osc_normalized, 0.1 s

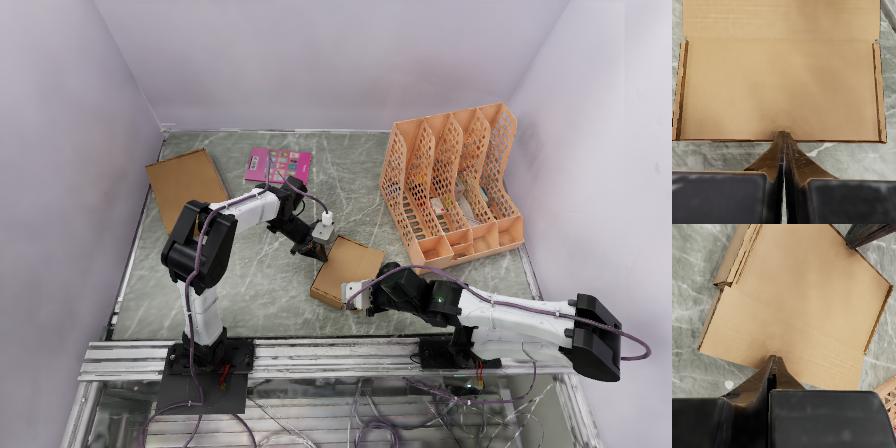R 147 -73 77, 37 63 -68, 87 1 49, 0. L 238 33 70, -38 -76 -52, -90 43 2, 0. Camera -183 45 949, 51 -5 -86, -2 -100 4

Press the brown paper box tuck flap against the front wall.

[0.003, 0.000, 0.001, -0.002, -0.003, -0.001, 1.00, 0.000, 0.000, 0.000, 0.000, 0.000, 0.000, 1.00]
